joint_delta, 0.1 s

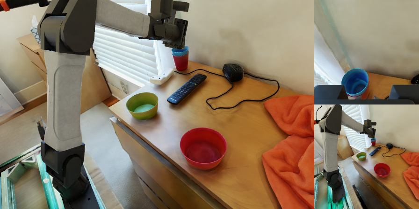R joints 23 120 89 7 -4 6, 544 248 146, 81 42 -41, 41 -90 -12, 23. Camera 100 -357 453, 34 71 -61, 83 -54 -17

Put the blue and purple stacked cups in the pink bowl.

R500528541480499502499
